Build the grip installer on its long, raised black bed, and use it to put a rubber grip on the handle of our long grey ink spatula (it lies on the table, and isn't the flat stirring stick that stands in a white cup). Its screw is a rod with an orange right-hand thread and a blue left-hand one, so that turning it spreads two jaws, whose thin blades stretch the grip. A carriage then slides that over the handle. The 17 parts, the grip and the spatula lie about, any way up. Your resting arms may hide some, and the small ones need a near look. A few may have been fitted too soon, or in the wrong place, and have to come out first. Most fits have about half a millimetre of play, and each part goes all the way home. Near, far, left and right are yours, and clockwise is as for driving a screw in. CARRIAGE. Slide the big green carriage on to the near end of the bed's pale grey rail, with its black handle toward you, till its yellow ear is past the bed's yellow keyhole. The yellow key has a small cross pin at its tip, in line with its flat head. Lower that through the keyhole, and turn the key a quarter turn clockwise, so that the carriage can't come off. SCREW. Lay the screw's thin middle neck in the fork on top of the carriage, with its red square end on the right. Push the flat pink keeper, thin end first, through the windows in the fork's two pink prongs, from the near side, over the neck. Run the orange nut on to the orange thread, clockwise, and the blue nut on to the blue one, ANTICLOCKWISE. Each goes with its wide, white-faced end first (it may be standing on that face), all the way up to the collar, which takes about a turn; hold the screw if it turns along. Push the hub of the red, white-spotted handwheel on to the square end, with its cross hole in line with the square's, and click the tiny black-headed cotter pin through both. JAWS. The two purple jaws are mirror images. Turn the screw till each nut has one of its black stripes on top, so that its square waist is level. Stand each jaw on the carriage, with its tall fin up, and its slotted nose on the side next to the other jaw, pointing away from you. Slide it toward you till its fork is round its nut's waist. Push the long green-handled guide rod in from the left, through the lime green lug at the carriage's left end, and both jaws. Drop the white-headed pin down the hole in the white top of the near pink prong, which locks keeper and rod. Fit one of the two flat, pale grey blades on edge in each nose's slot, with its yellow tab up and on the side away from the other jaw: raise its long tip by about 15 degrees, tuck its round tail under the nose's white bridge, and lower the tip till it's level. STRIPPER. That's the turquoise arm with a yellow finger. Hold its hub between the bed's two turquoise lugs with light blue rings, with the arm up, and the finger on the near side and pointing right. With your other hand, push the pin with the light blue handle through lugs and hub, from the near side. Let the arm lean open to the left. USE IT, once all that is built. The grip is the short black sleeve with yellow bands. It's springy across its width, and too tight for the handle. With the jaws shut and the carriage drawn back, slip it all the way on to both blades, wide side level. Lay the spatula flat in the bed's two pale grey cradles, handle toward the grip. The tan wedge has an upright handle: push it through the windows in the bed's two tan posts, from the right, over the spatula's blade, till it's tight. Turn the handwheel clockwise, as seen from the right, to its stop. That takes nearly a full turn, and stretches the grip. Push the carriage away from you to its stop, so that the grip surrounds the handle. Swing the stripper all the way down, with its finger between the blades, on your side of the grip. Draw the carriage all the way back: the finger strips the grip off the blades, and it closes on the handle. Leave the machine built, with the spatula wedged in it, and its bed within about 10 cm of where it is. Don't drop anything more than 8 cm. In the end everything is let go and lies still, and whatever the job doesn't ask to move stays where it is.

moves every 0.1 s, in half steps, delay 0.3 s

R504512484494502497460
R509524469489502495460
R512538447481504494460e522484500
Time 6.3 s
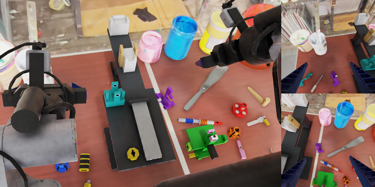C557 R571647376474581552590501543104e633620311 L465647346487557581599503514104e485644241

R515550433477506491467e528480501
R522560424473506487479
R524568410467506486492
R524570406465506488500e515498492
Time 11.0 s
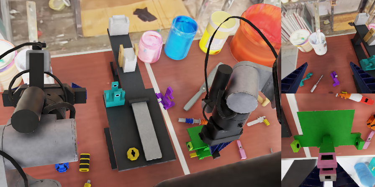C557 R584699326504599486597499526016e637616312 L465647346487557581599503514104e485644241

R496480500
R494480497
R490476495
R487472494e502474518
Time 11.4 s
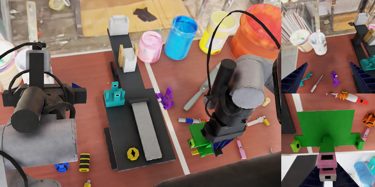C557 R584693325504599487597499526016e638613315 L465647346487557581599503514104e485644241

R487472494e502468520
R490474495
R489474493
R489472493
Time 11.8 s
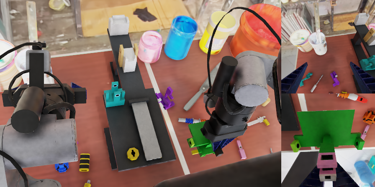C557 R582688324504599486597499526016e638610317 L465647346487557581599503514104e485644241

R490478497e500476514
R490480495e500470516
R490476495
R487474493500500502490
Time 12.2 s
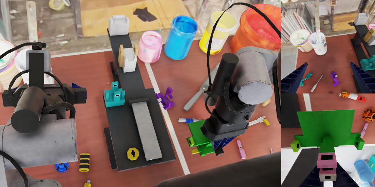C557 R580684323504599486597499526016e637607319 L465647346487557581599503514104e485644241

R489474493
R489472493e496472516
R489472493e494468519
R489472495
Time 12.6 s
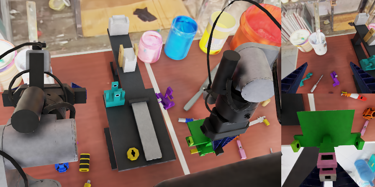C557 R578679321504599486597500526016e636603322 L465647346487557581599503514104e485644241

R490482495
R489482495
R485478488500502500490e490476515
R481476488e488470517
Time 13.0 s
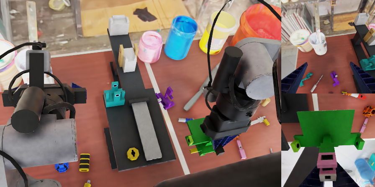C557 R576674319504599486597500525016e635598325 L465647346487557581599503514104e485644241

R487478491
R485478488
R483478488
R481476488
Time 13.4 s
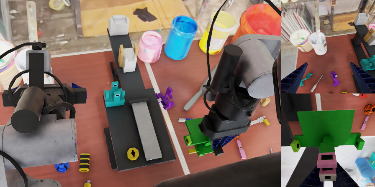C557 R574670317504599486597500524016e633595327 L465647346487557581599503514104e485644241

R487482493e491472513
R485488490e489472513
R485490488
R478488481
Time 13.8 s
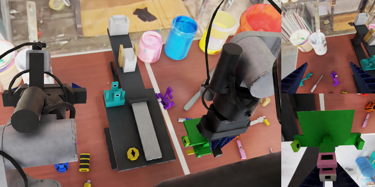C557 R571665314504599486597500524016e630594329 L465647346487557581599503514104e485644241

R478488481
R480488482
R480488482e477480512
R478488483e476476514
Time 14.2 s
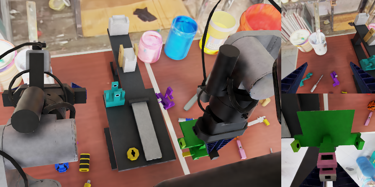C557 R567663312504599486597500524016e627591331 L465647346487557581599503514104e485644241

R485492490
R485496486
R480498482500502500490
R476498481
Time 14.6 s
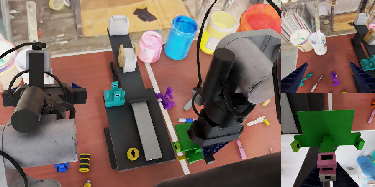C557 R563661309504599487597500524016e622588333 L465647346487557581599503514104e485644241

R478498483
R478498483e473488507
R478498483e471486507
R478498483
